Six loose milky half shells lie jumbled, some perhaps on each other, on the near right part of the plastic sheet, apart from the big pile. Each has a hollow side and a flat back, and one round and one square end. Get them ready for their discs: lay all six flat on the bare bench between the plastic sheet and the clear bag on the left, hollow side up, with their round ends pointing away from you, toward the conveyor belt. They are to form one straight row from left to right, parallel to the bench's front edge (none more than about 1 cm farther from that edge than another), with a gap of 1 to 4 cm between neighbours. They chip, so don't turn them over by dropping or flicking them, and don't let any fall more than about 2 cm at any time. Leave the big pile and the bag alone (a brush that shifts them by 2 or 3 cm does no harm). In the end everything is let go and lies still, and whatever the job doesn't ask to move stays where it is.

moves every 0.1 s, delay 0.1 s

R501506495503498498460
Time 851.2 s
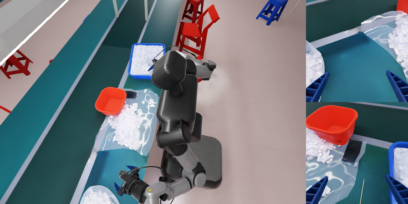C557 R486752481420557483481503598102e595707454 L447756284433558547557500582102e549732280

R503511490506496496460
R504517483510493492460
R505521480514490489467
R506523475517484486480
R506526474520481483493
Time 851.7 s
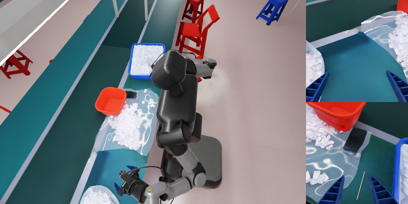C557 R489760476431571486468488594040e595704457 L447756284433558547557500582102e549732280

R506526474520477480500
R505526473518475479500
R501526475516473480500
R501526474514472479500
R503523474512473480500
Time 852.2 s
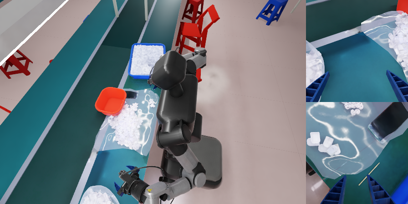C557 R492775464467594493427480566037e578697478 L447756284433558547557500582102e549732280

R505519472510474482500
R504518476507480485500e435504519
R500517480504484489500e447512508
R501514488503488492500
R499511488501493495500
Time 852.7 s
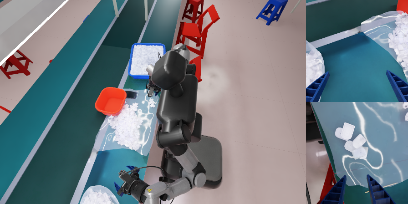C557 R496785453497600500405497532037e547699490 L447756284433558547557500582102e549732280

R499506493500497498500e486503500
R499502497e492494503
R500500502
hold
hold
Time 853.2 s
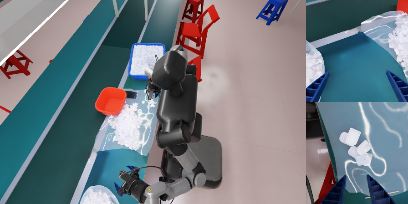C557 R495787450500600500404500528037e541702490 L447756284433558547557500582102e549732280

hold
R498502493501504499500
R496505486502508498500
R493507477503514497500
R493508475505519496500e439494495
R492508476507517497500
R491508477507516498500
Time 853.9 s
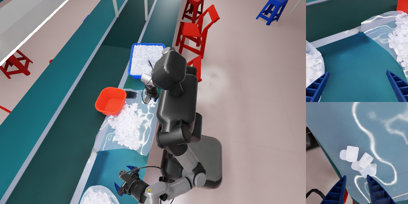C557 R494791441506600505415503553037e525705487 L447756284433558547557500582102e549732280

R493506480504511498500
R493504486503505499500
R497502493
R499501498
hold
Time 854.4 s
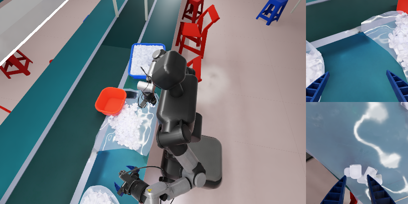C557 R492793434510599510425501566037e509705482 L447756284433558547557500582102e549732280

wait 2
R501507500
R503514500501501499500
R505514500
R503512500e491493498
R502507500e490490499
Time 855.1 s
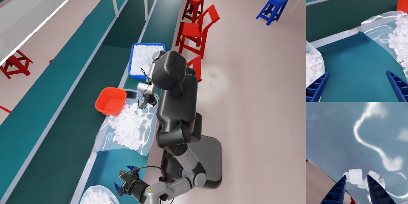C557 R492798434511599511425501566037e509707481 L447756284433558547557500582102e549732280

R499500503
R500499501
hold
hold
R500500500500500500479
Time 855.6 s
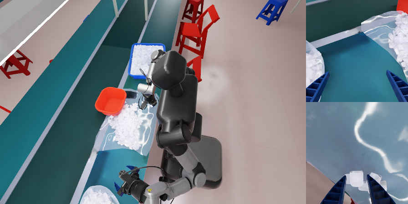C557 R493799434511599511425501566037e507705480 L447756284433558547557500582102e549732280

R500500500500500500479
R500500500500500500490
hold
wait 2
R499494499500500500506
R499488499
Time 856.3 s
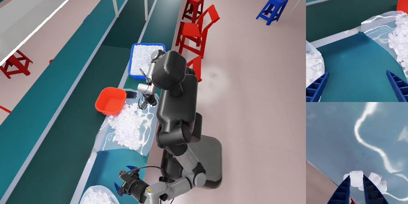C557 R493799434511599511425501566021e506704481 L447756284433558547557500582102e549732280

R498486500
R498488500e489480501
R498493500e489483500
R497497503
hold
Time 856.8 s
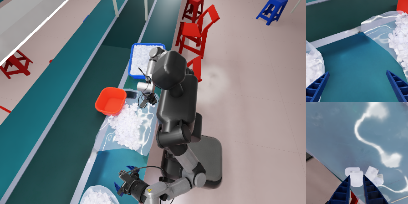C557 R492794434511599511425501566021e503699481 L447756284433558547557500582102e549732280

hold
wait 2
R498500490499498500500
R496500481499496500500
R493500469498492500500
R491500460498488500500e467503472
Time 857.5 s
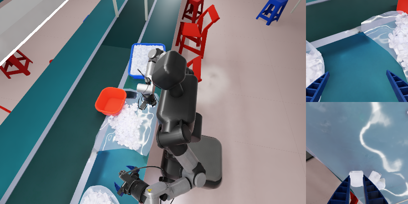C557 R492794430511599510423501564021e501700479 L447756284433558547557500582102e549732280

R489500450496483501500e461502463
R486500445496479502500
R487501442496478502500
R487501442495477502500
R487500446496478502500e473495453
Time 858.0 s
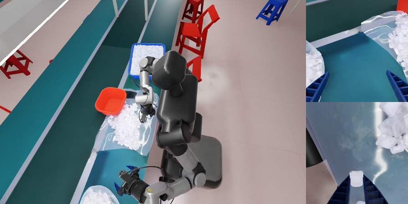C557 R486794401506600506406504533021e484704458 L447756284433558547557500582102e549732280

R488500449497480502500e476490452
R487500455498483503500
R489501458498486502500
R492503463498489502500
R492505467498492502500e491489466
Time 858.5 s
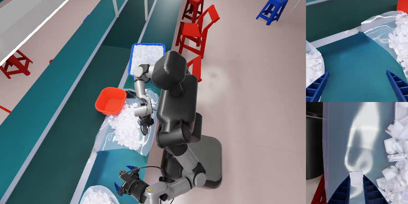C557 R481794377502600502400502501021e475703437 L447756284433558547557500582102e549732280

R494509476499495501500e493488471
R492512485501496502500
R497512492
R500511496
R501507499
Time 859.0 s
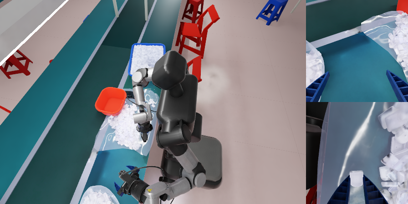C557 R478799368500600501400500493021e473701425 L447756284433558547557500582102e549732280

R502503499e499496497
Re498495498
hold
hold
R499501500
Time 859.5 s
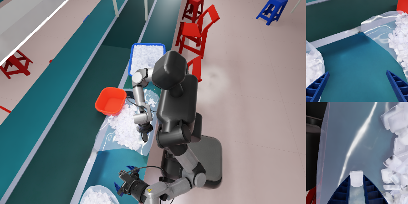C557 R479800368500600501400500493021e473701424 L447756284433558547557500582102e549732280

R499503500
R500504500
R501505500
R501505500
R501504500
